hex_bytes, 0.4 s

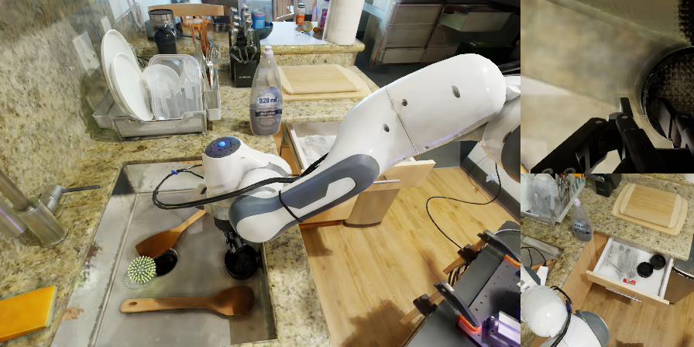R -67 629 379, 0 100 0, 46 0 -89, 31. Camera 504, 1 68 73, 100 -2 0

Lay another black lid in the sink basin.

8107FB2B7808803821A57
